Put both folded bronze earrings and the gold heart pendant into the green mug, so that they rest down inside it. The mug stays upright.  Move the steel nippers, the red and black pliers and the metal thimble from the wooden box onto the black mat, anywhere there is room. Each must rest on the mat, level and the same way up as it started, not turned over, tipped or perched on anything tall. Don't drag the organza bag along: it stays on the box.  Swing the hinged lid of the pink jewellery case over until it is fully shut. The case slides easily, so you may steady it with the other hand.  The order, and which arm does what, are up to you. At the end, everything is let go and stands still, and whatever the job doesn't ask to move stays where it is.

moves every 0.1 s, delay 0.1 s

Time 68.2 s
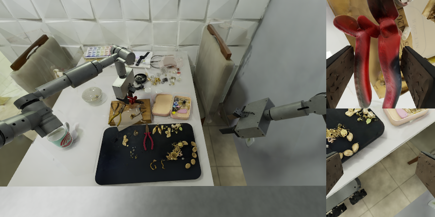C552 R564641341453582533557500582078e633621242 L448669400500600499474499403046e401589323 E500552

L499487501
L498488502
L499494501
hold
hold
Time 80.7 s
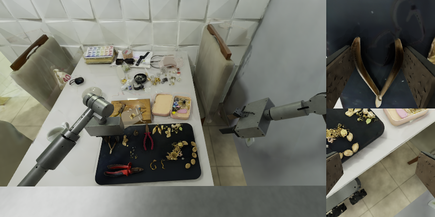C552 R564641341453582533557500582078e633621242 L434681341500600500600500507049e396627262 E500552

hold
hold
hold
L500500500500501500514
L500500500500501500509
hold
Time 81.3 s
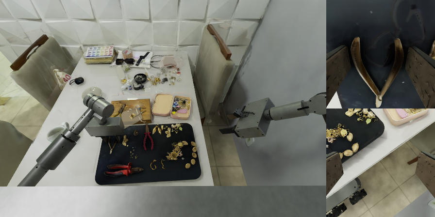C552 R564641341453582533557500582078e633621242 L434681341500600500600500506058e396627262 E500552

hold
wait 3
L500489500
L500478500
L501467500
L502457502
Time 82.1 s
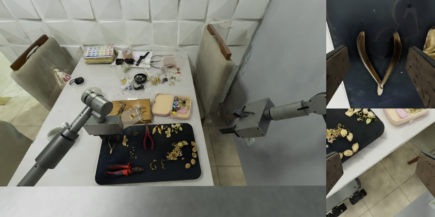C552 R564641341453582533557500582078e633621243 L434675340499600499600501505058e397627264 E500552

R496506511500498501500 L515467520503502498500
R492511522500495502500 L527479537506504497500
R489514532501493503500 L533489545508504497500
R487516538502491503500 L535496549508505497500
R487517540501491503500 L536498549508505497500
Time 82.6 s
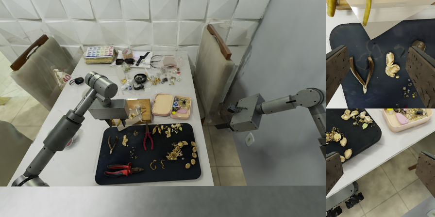C552 R560646351448580530550501587078e631622252 L444663356503600508600497500058e402623278 E500552

R486517540501492504500 L536498549508505497500
R486516541502492504500 L536498549508505498500
R486516540501491504500 L537497549508505497500
R486516540501491504500 L536497548508505497500
R486517541502491504500 L536498549508505497500
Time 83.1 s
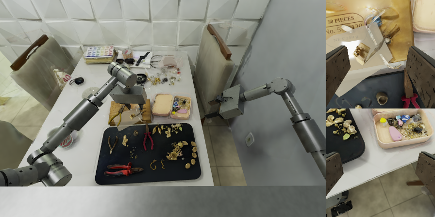C552 R553656373438575522535501594078e626621272 L463663382509597522599493490058e409616293 E500552

R485517540502491504500 L534500545507505497500
R484517540501492504500 L532501540507505498500
R484521530501494503500 L521510526505503498500
R484526520501497501500 L511520514
R488523509 L504520506e500497504
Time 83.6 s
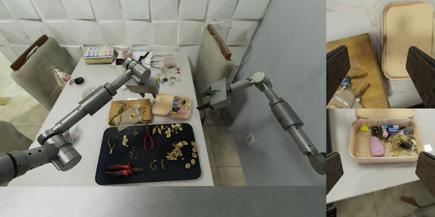C552 R546667392431571515521500598078e618616291 L478666402516593532598490482058e415608304 E500552

R493517502 L501514501
R495511501 L501510500
R497507501 L500507500
R499503500 L500503500
hold
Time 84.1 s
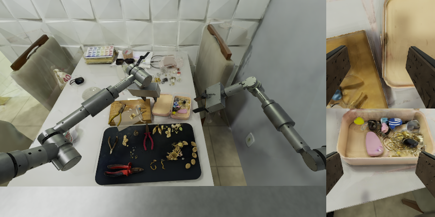C552 R543674393431571515521500598078e614616294 L479672403516594531598489482058e415608305 E500552

hold
hold
R491502506499499500460
R482502512500499500460
R479501515501499501460
R480503514500499501460
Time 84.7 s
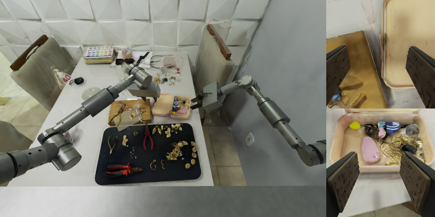C552 R538675396431571514520500598035e611614297 L479672403516594531598489482058e415608304 E500552

R488508508500500500473
R495512504500500500495
R500515501
R502514499
R506507499
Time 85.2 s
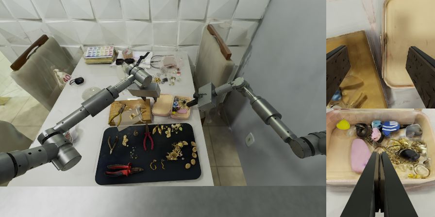C552 R534681399430571513519500598000e607612302 L479672403516594531598489482058e415607305 E500552

R510502498
R509501498 L502500502
R508501499 L504500504
R505501499 L505500505
R504501499 L505499506
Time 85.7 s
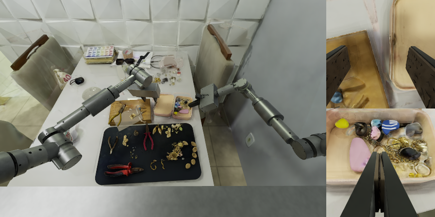C552 R537681399430570514519500598000e608612301 L479673403515594531598490482058e416607305 E500552

R501493499 L505499506e500493508
R499485499 L505499506e500493508
R509488495 L504499506
R518494491 L503499506
R523499490 L503499505
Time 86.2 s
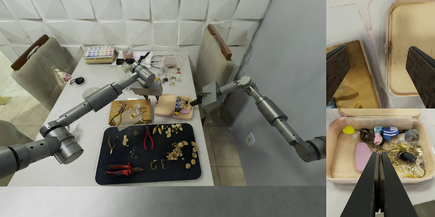C552 R540677397430570513519500598000e611613299 L482673406516594531598490482058e417603309 E500552

R524501489 L504499505
R518500492 L502499503
R513501494
R506500497
hold
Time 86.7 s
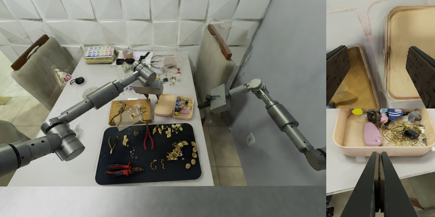C552 R549677393430571513519501598000e617615294 L483672408515594531598490482058e419602310 E500552

hold
hold
R497505500500500500540 L500500500500500500460
R495511501500500500540 L500501500500500500460
R494512501500500500540 L500501500500500500461
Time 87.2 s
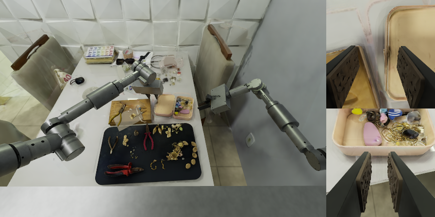C552 R549678393430570513519500598027e616615294 L483672408515594531598490482031e419602310 E500552

R493512500500500500539 L500500500500500500478
R494512501500500500525 L502505499
R495511501500500500505 L503511499
R494509501 L503516499
R494508501 L502518499
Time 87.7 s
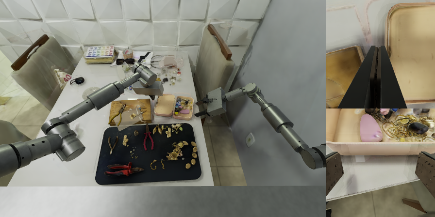C552 R546684393430570513519500598077e613615295 L483675408516594531598490482000e419602310 E500552

R494506501 L501517499
R494505501 L501515500
R496503501 L501512500
R497502500 L501509500
R498501500 L500506500
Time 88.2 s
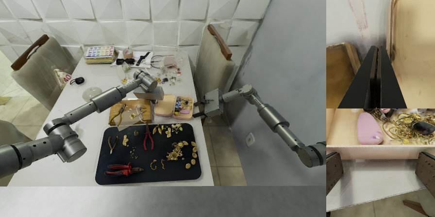C552 R544687394430570513519500598077e611615296 L484683407516594531598489482000e421602309 E500552

L500504500
L500502500
hold
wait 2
L504501499
L508501498
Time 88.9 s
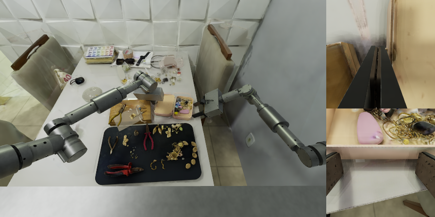C552 R543687394430570513519500598077e611615296 L484685407516594531598489482000e421602309 E500552

L506495499500499497500
L503490500499499493500
L501487500498500490500
L500484500498500488500
R498501500 L500482499497499486500
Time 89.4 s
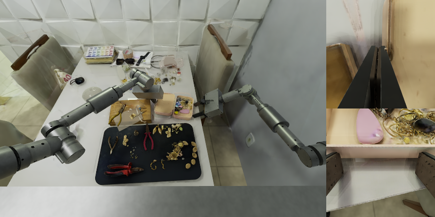C552 R544687394431571513519500598077e611615296 L485680407525592530596480482000e418604308 E500552

R496501501 L500481499496499485500
R494500501 L502481499497499485500
R494500501 L503481499497499485500
R494500501 L505483499497500485500
R494500501 L507484499497500485500
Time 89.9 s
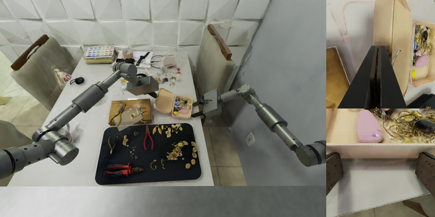C552 R542687395431571514520500598077e610615297 L487668408550583526587453484000e411608306 E500552

R496500501 L504491499498500491500
L501498499
hold
hold
hold
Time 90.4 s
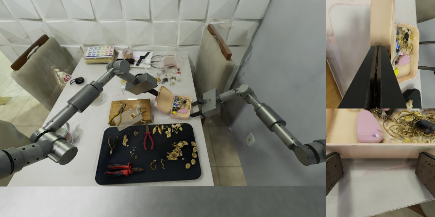C552 R541687395431571514520500598077e609615297 L489665407559577524581443485000e409609305 E500552

L502498499499500496533
L504495499498500492533
L506495499498499489518
L509495498497500488500
L513495497497500487500
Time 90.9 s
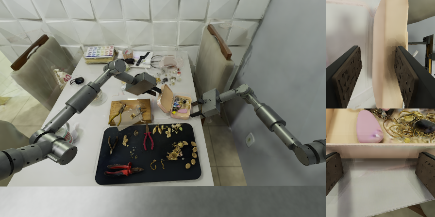C552 R541687395431571514520500598077e609615297 L491662407568569523573432487033e409609304 E500552

L517493497498500487500
L518494496497500487500
L518496496497500487500
L515498497498500490500
L511499498498500492500
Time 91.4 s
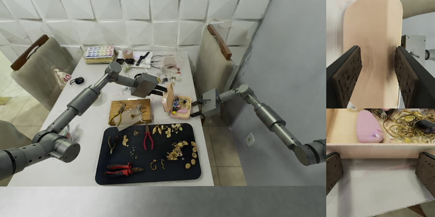C552 R540687395431571514520500598077e609615297 L501659405584551520553416491033e411610304 E500552

L509494498499500496500
L507488499
L506490498
L506492499
L506495499
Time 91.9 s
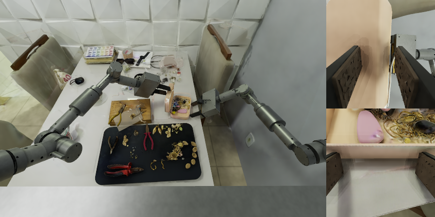C552 R540687395430571514519500598077e609615297 L505656404586547519549413492033e412609304 E500552

L504497499
L502499500
hold
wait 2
R504494499 L501500500
R506487499 L502500499
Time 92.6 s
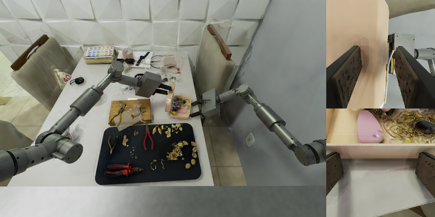C552 R540687394430571513519500598077e609615297 L506655404586547519549413492033e413610303 E500552

R501479501 L504500499
R495473501 L506500499
R484474503 L506499499
R475477505 L507499499
R473481506 L507500499
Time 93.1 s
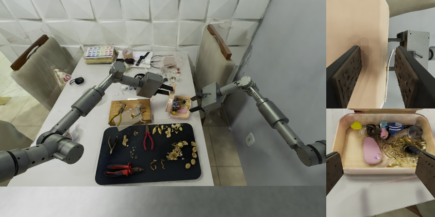C552 R537675395430570513520501598077e610615297 L509655403586547518549413492033e414610303 E500552

R473486506 L508500498
R479490504 L508501498
R486493503 L508501499
R493497502 L509501499
L510501498
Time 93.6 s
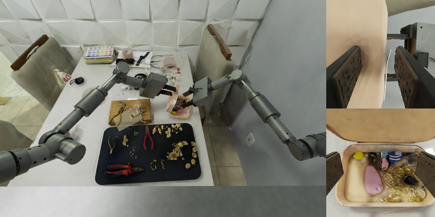C552 R526668397430570513519500598077e605613300 L513655402586547519549413492033e416609303 E500552

R509507498 L508501498
R518513496 L506501499
R519517496 L496497499501500502500
R518519497 L487492498501500504500
R515517497 L483492497501500505500e485506496
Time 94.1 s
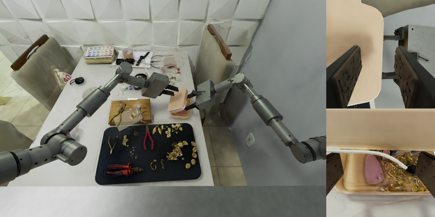C552 R531673396430570513518500598077e607614299 L515653401585549519551414491033e417609303 E500552

R513515498 L482491498501500506500e484505497
R511514498 L481492498501500506500
R509512498 L481491498502500506500
R508509498 L481490497502500506500
R508507499 L482491497501500506500
